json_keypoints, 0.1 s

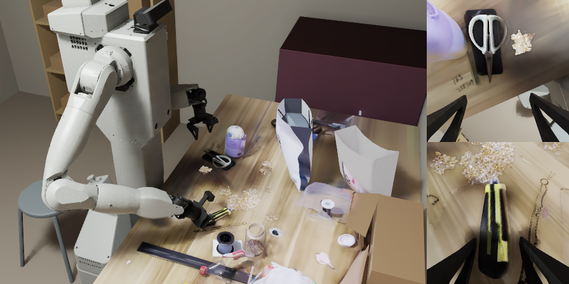R 403 -165 16, 42 56 -71, 80 -60 0, 61. L 218 255 140, 15 -8 -99, -46 -89 0, 90. Camera 884 -1454 1347, -28 78 -56, 94 34 0
{"right": {"points": [352.5, -233.1, 101.6, 370.1, -141.2, 16.3, 435.0, -189.6, 15.9]}, "left": {"points": [199.9, 264.8, 258.1, 193.2, 206.5, 140.0, 243.2, 304.2, 139.9]}}

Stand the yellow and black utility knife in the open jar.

{"right": {"points": [352.2, -231.2, 101.8, 382.4, -149.0, 16.2, 421.2, -177.6, 16.0]}, "left": {"points": [202.4, 263.3, 260.5, 196.3, 204.5, 142.4, 246.6, 302.2, 142.4]}}
